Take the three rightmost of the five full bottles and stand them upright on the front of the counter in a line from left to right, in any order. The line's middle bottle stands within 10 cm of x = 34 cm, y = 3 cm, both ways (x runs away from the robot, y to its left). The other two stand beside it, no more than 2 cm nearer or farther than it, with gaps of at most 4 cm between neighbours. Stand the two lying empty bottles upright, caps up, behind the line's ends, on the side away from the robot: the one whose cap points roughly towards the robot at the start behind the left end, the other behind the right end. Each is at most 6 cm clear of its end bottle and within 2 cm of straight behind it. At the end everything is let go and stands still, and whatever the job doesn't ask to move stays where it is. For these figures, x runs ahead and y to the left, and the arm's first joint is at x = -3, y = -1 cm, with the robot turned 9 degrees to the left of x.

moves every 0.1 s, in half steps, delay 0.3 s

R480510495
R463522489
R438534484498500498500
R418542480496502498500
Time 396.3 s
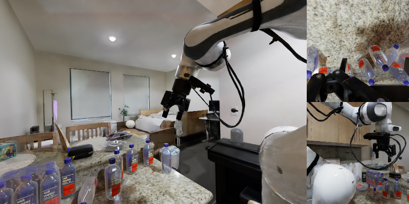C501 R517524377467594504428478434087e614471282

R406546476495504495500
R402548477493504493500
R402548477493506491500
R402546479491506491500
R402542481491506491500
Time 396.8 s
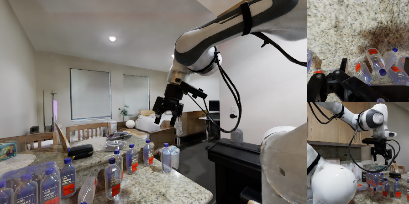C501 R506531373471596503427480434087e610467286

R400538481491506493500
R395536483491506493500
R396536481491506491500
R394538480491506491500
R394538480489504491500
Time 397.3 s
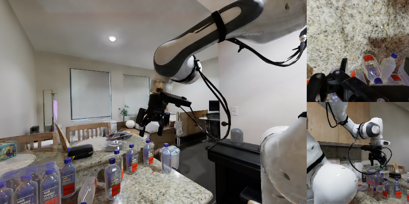C501 R492541368478598500424483437087e599460294

R392540480489506491500
R392540480489506493500
R390542480489506493500
R392542478491506491500
R392542478491506491500
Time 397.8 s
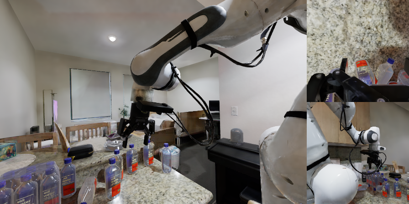C501 R477549364486599497422487439087e585455304

R392542478491506491500
R393542482491506491500
R395544485493506489500
R395544487495504489500
R397546487496504487500
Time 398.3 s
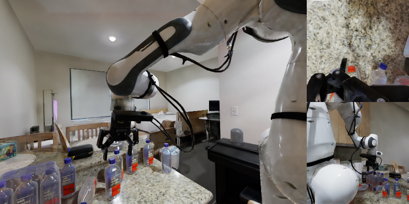C501 R462558359491599491420488441087e569453314

R397546485496504487500
R397546485494506487500
R399544485494506485500
R403544484494504483500
R403542484494504483500
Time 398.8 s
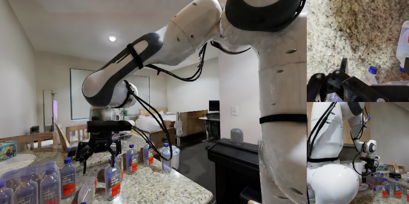C501 R446567355497599487418490443087e553457325

R403542484494504483500
R403542484494504483500
R403544486494504483500
R401544485496504485500
R403544486496504485500
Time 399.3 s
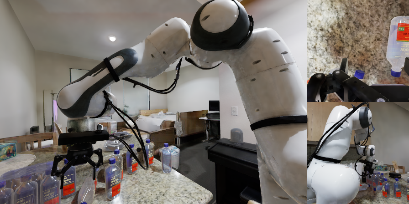C501 R431575351504598482417494445087e536465333

R426530493498504488500
R432526495499504490500
R440522498501504492500
R444518499501504492500
R452514500503502492500
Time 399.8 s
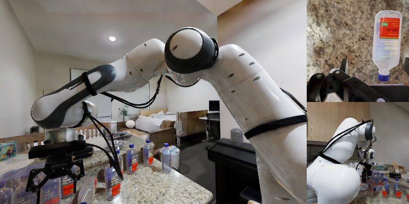C501 R418583347510597478416496446087e522477338

R458512501503502492500
R463510503505502495500
R469508504505502495500
R473506505505502495500
R475506505505502495500
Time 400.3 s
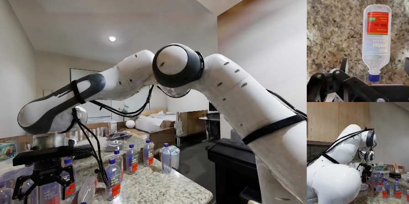C501 R410587345512596476415497447087e515485339

R475506505504502497500
R477506505504502497500
R483502506504502497500
R489498507507502495500
R493496507507502495500
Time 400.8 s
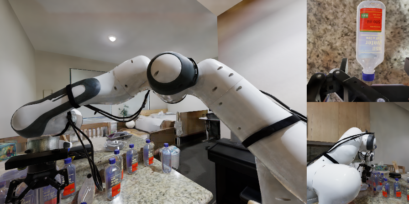C501 R407589344512596476415497447087e512489340

R495494507507500495500
R495494507504500497500
R495494507504500497500
R495496505
R498498504
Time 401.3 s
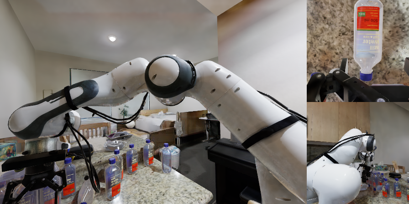C501 R406589344512596476415498447087e511491339

hold
hold
hold
hold
hold
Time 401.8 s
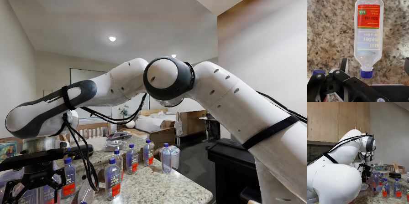C501 R405589345514597478415500447087e510492339

hold
R504520501500502500500
R506542501500504500500
R508562497
R509578493500506502500
R505562493502506502500
R505556489
R505546489
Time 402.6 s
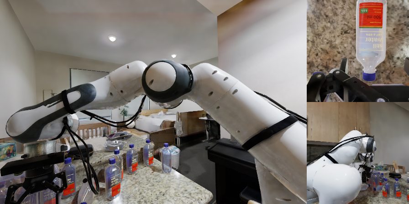C501 R406595345515596477414501448087e509493339

R505542489
R505534491
R505532493
R505528495
R503526494
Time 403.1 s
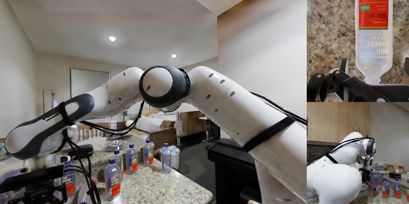C501 R407604343515596477414502450087e508496340

R503526494
R503526492
R503526492
R503522494
R502516496
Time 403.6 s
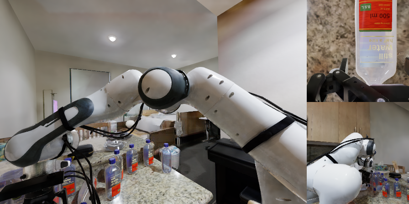C501 R408608342515596477414502450087e507497339

R502510498
R502506498
R502506498
R502506498501500506460
R504504499501500504460
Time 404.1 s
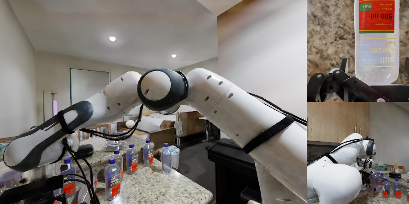C501 R408610342515596477414502450087e507498339

R506500499500500502460
R506494499500500502460
R504490501500500500460
R504492501500500500460
R502496500498500500460
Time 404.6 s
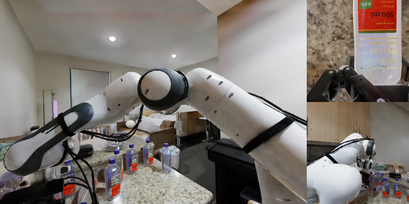C501 R408612342513597478413500450061e507497339

R502498498498500500460
hold
hold
hold
hold
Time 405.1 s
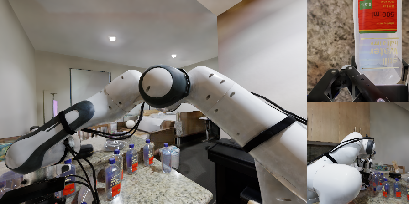C501 R408611342513597478413501450061e508495339

R498478498
R498454498
R509430505502502500490
R525412509504504499490
R552416519513510496490
R575428528521514495490
R592446536529518492490
R602462541537520493490
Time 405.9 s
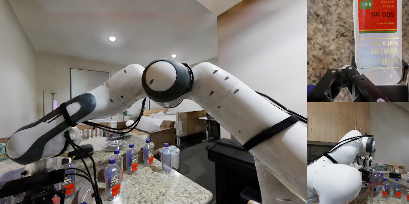C501 R408601344511598481413500451061e511490338

R601474545545522496490
R599480545547522496490
R599482545547522496490
R597480547547522498490
R592480550547522498490
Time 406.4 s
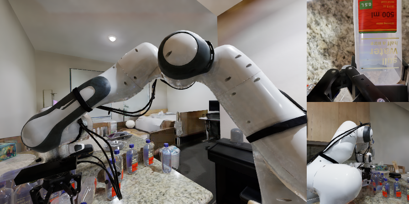C501 R424593352514599498407512464061e521476333

R590478552546522500490
R586478551546522500490
R582478551546520500490
R580476552546520500490
R578476552546520500490
